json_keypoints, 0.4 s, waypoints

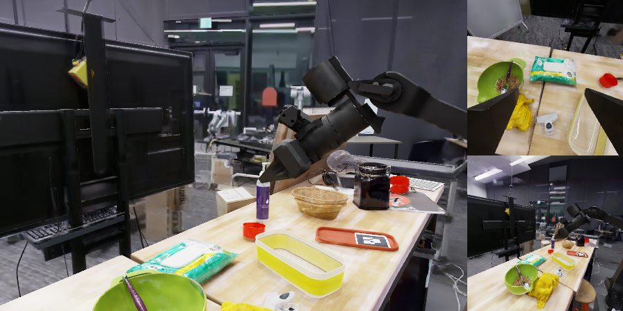R 349 -1 292, 77 -1 -63, -1 -100 0, 86. Camera 156 565 432, 44 -88 -18, -90 -44 1
{"arm": {"points": [256.4, 0.3, 368.5, 349.5, 52.3, 292.2, 348.7, -53.7, 292.5]}}

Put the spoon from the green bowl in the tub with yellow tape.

{"arm": {"points": [283.4, 33.8, 351.0, 374.5, 59.2, 272.4, 372.9, 5.1, 271.6]}}
